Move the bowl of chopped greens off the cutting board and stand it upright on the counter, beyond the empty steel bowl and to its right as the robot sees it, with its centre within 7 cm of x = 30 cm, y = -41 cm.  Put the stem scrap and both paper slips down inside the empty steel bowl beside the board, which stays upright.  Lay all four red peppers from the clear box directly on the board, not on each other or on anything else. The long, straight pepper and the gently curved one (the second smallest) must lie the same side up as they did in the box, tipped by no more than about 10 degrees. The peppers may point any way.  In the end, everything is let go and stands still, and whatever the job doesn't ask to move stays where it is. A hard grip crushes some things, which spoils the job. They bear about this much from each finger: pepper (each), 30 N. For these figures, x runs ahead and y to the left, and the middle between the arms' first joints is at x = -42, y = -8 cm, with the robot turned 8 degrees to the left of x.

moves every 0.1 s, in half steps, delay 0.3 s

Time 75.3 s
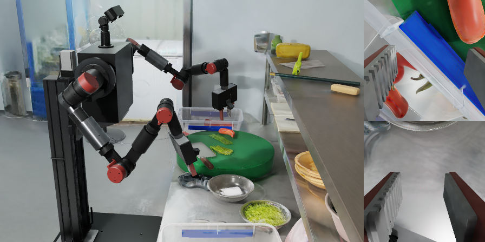C521 R512696608532594511533500406029e449683596 L556692760508599515422516439045e502642794

L501520558493550511500
L501536558493546509500
L501556558493538507500
L501572558495530507500
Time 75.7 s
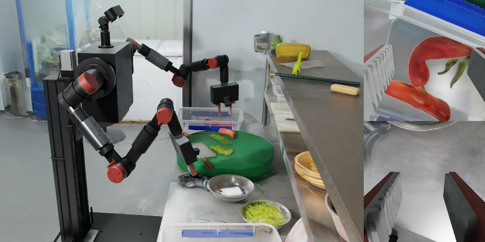C521 R512696608532594511533500406029e449683596 L556693771505600506403506478049e501643808

L498558544496522504500
L499536528498512502500
L499518514500506502500
L500504504
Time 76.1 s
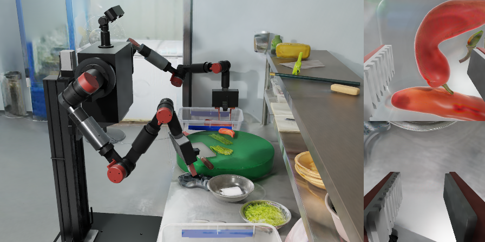C521 R512696608532594511533500406029e449683596 L557706783501600500400501506049e497645818

hold
hold
hold
L500510498
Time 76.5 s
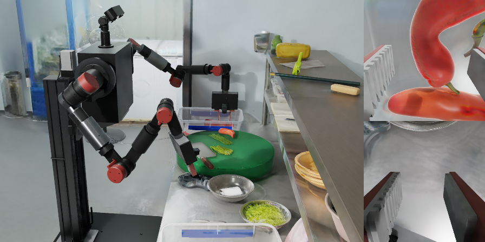C521 R512696608532594511533500406029e449683596 L557709786500600500400500510049e496646820

L500522496
L498538496500502500500
L498550496
L498548498
L500542498
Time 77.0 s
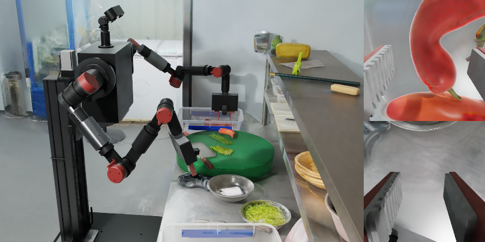C521 R512696608532594511533500406029e449683596 L557712786500600499401500510049e496647819

L500526498
L500514500
L500506500
hold
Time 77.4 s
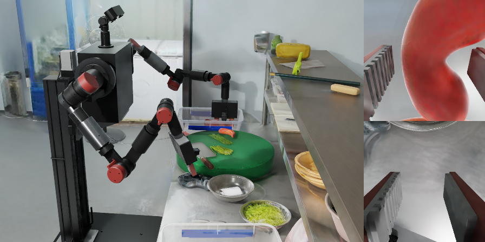C521 R512696608532594511533500406029e449683596 L556721785500600499401500511049e494651818

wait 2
L500500500500500500495
L500500500500500500495
L500500500500500500492
L500500500500500500492
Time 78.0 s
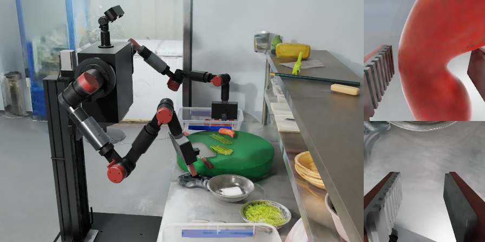C521 R512696608532594511533500406029e449683596 L557723785500600499401500511048e494651818

L500500500500500500492
L500500500500500500492
L500500500500500500492
L500500500500500500492
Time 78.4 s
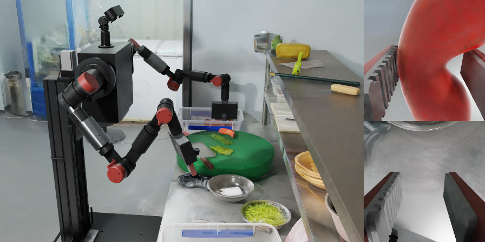C521 R512696608532594511533500406029e449683596 L557723785500600499401500511039e494651818

L500500500500500500492
L500500500500500500492
L500500500500500500492
L500500500500500500492
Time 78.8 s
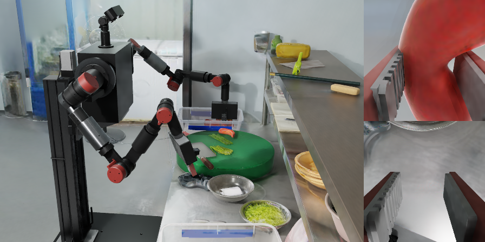C521 R512696608532594511533500406029e449683596 L557723785500600499401500511029e494651818

L500500500500500500495
L500500500500500500495
L500500500500500500506
hold
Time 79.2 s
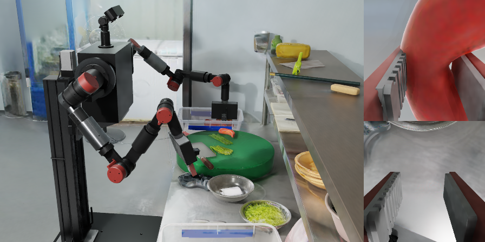C521 R512696608532594511533500406029e449683596 L557723785500600499401500511027e494651818

hold
hold
L500486500
L500472500
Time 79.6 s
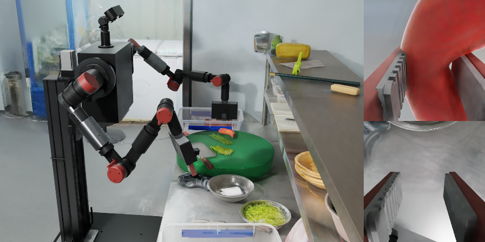C521 R512696608532594511533500406029e449683596 L557723785500600499401500511027e494651818

L500482500
hold
hold
hold
L500458500
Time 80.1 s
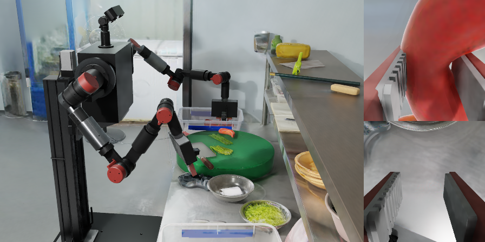C521 R512696608532594511533500406029e449683596 L556720785500600500401500511027e495650818

L500416500
L502396498
L497390494500496500500
L488416477500478498500
L480444460500466498500
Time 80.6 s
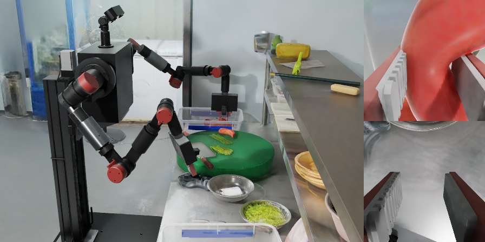C521 R512696608532594511533500406029e449683596 L556708785499600500401499511027e496646819

L469476445500456500500
L464494433498444500500
L461500429498442500500
L461502429500442500500
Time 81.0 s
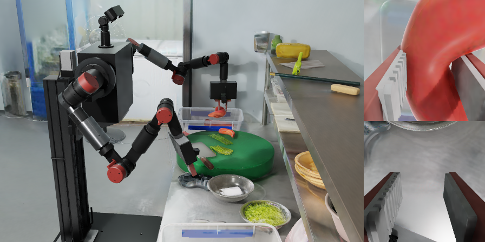C521 R512696608532594511533500406029e449683596 L552692779500600500401500489027e499642816

L459502430500444500500
L459500430500444500500
L461500429500442500500
L461500429500442500500
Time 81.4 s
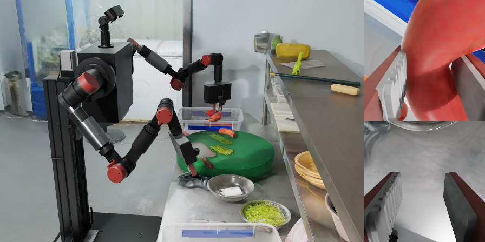C521 R512696608532594511533500406029e449683596 L544691764500600499416500446027e498649806

L459500430498444500500
L459502430498444500500
L461506431500446500500
L464508435500448500500e482516441
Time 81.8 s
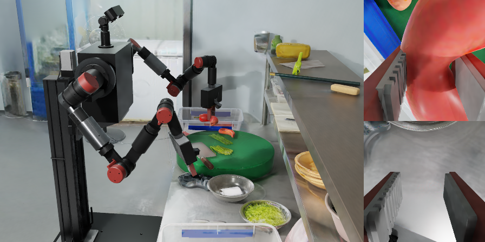C521 R512696608532594511533500406029e449683596 L535691749500600499450500414027e497655793

L473532452500464500500e481522466
L483556469500478500500
L491558487500488502500
L498554496
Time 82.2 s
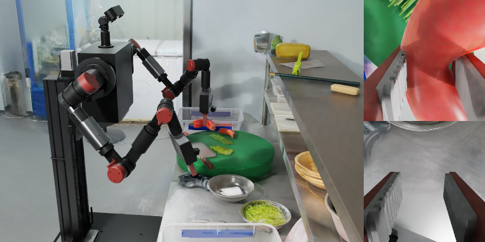C521 R512696608532594511533500406029e449683596 L528693735501600499488499401027e492659780

L500534500
L500516502
L500506500500500500527
L500500500500500500526
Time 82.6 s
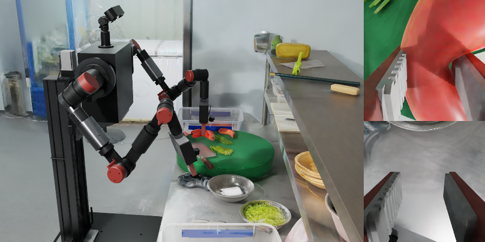C521 R512696608532594511533500406029e449683596 L526705732500600499496499400027e489665779

L500500500500500500517
L500500500500500498505
hold
hold
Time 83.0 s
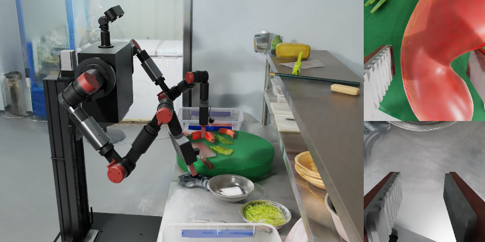C521 R512696608532594511533500406029e449683596 L526706732500600499496499400051e488665780

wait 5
L500486500
L500470500
L496446516496502500500
L489428531494504501500
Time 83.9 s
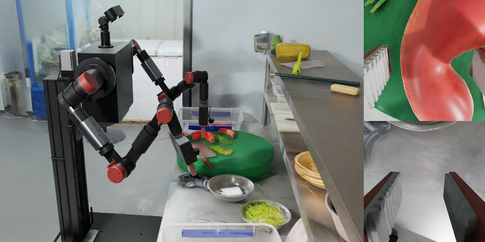C521 R512696608532594511533500406029e449683596 L526706732500600500496500400053e488665780

L480434564488504501495
L470446589482506504495
L464472608478508504490
L461490614474510502490
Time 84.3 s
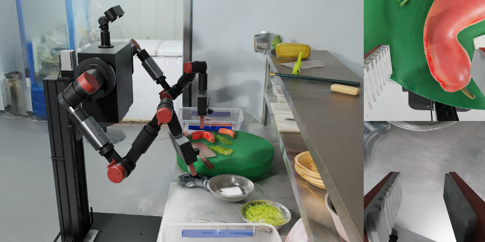C521 R512696608532594511533500406029e449683596 L524693738500600495494495400052e489664783

L460506612476508502490e453534617
L462516608476506504490e441528622
L464544592482506504493
L467570573488504501500
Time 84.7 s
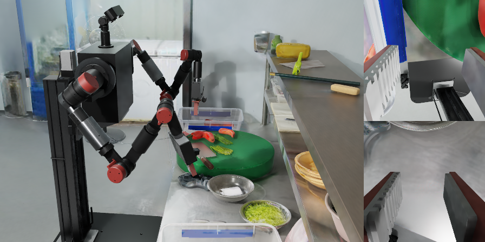C521 R512696608532594511533500406029e449683596 L516688760497597478488477403040e483670800

L467584559490502503500
L471588551492502503500
L479566536
L484544526
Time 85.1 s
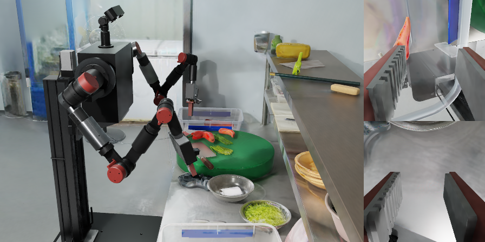C521 R512696608532594511533500406029e449683596 L509699779495594465483465408033e468678820

L493520511
L498504502
hold
hold
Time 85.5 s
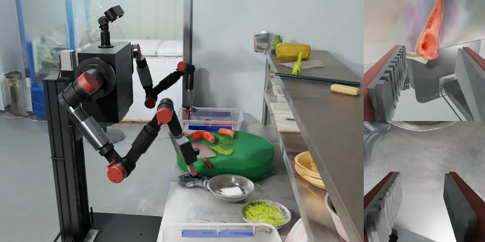C521 R512696608532594511533500406029e449683596 L505711785494593463483462409032e455682825

hold
L498512496
L495522492
L493536485
L492548481
L492544483
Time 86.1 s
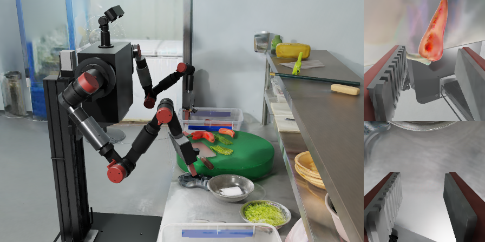C521 R512696608532594511533500406029e449683596 L505713785494593463483462409032e453683825

L495536486
L497522492
L500512496
L500506498
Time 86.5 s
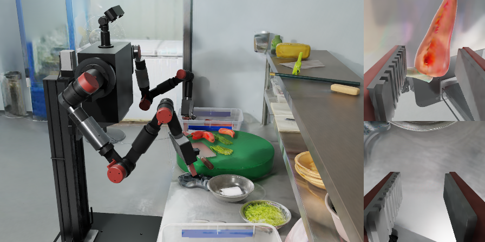C521 R512696608532594511533500406029e449683596 L504722782494593463483462409032e449685824

hold
hold
hold
hold
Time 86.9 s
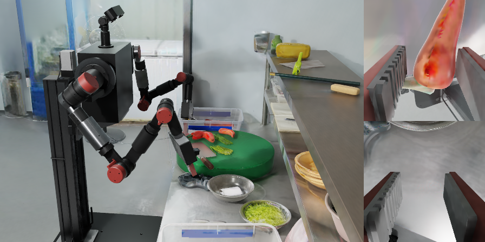C521 R512696608532594511533500406029e449683596 L504724781494593463483462409032e448686823

L500500498
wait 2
L500502500
L500502498498500500495
L500500498498500500495
L500500500500500500492
L500500500500500500492
L500500500500500500492
L500500500500500500492
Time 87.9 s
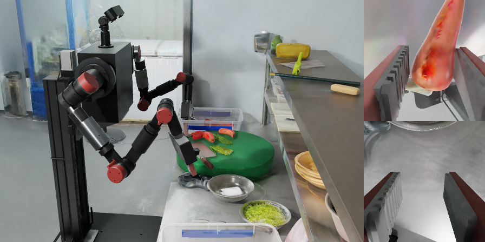C521 R512696608532594511533500406029e449683596 L504724781494593463483462409027e447686823

L500500500500500500492
L500500500500500500495
L500500500500500500495
L500500500500500500506
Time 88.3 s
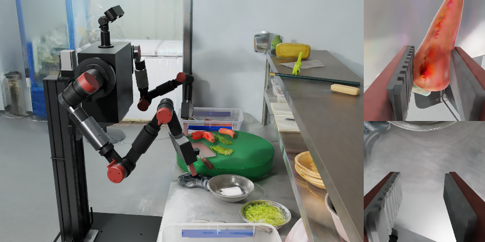C521 R512696608532594511533500406029e449683596 L504724781494593463483462409022e447686823

hold
hold
hold
L502490504
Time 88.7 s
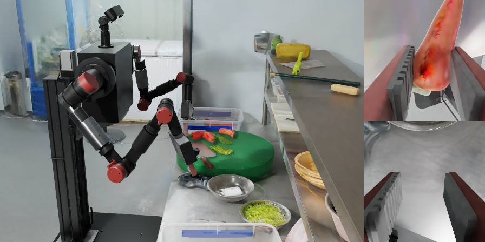C521 R512696608532594511533500406029e449683596 L504724781494593463483462409022e448686823

L503478508
L500484504
L500496502
hold
hold
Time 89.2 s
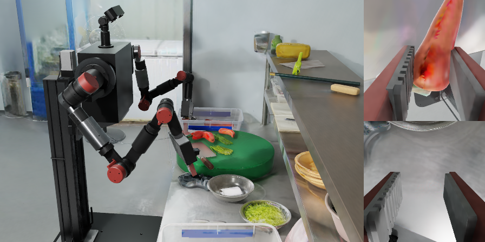C521 R512696608532594511533500406029e449683596 L504722781493592463483462409022e449686823

hold
L510464499500494500500
L518426500500490500500
L531406491500484498500
L538396480500476498500
L541412464500470498500
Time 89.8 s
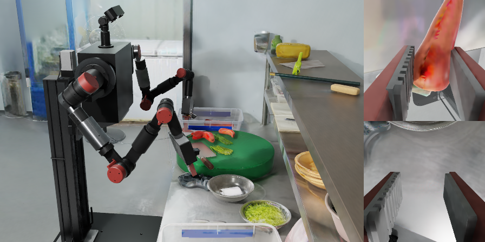C521 R512696608532594511533500406029e449683596 L505716782494593463487462408022e452684822

L540432454500464498500
L535460442498456498500
L532486433498448498500
L529498427500444500500
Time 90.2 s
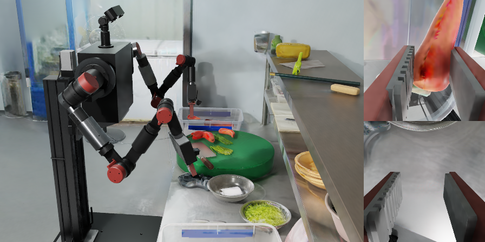C521 R512696608532594511533500406029e449683596 L513697776503593462506462408022e466680816

L529500427500444500500
L527508429500448500500
L526514431500452500500
L521534446500464498500
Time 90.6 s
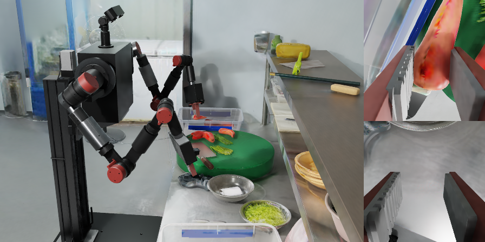C521 R512696608532594511533500406029e449683596 L520694762518593467543462418022e470682802

L516552458500474498500
L508554477500484500500
L503548488500494500500
L499530494
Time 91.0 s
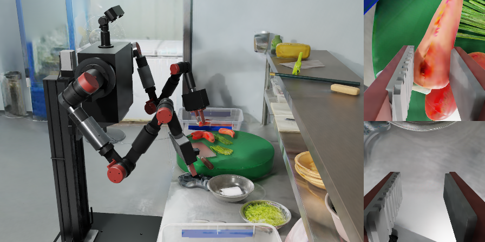C521 R512696608532594511533500406029e449683596 L525699749528592474567461437022e467684790

L498514500
L500506502500500502515
L500502500500500502515
L500500500500500500507
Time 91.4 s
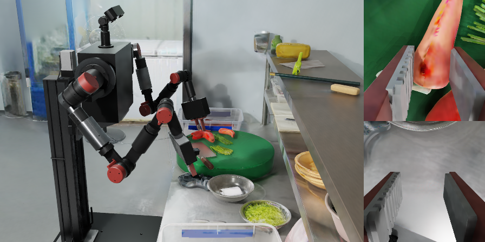C521 R512696608532594511533500406029e449683596 L526707746529592475571462440022e461687789

hold
hold
hold
hold
